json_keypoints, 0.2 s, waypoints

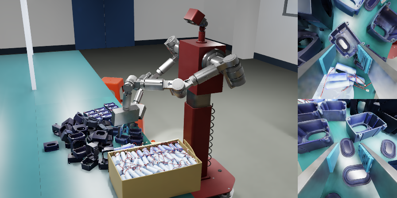R 484 -3 18, 53 56 -64, 73 -69 0, 38. L 541 147 61, 4 -25 -97, -99 -16 1, 42. Camera 943 1681 840, -32 -88 -34, -94 34 0
{"right": {"points": [420.2, -69.8, 94.4, 462.8, 17.0, 17.6, 505.2, -23.2, 17.9]}, "left": {"points": [537.0, 177.2, 177.5, 510.7, 142.3, 61.5, 572.1, 152.6, 61.2]}}

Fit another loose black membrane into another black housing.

{"right": {"points": [420.3, -69.5, 93.2, 468.5, 11.4, 16.0, 498.8, -17.2, 16.2]}, "left": {"points": [536.2, 177.8, 176.4, 510.4, 142.8, 60.4, 571.3, 153.0, 60.2]}}
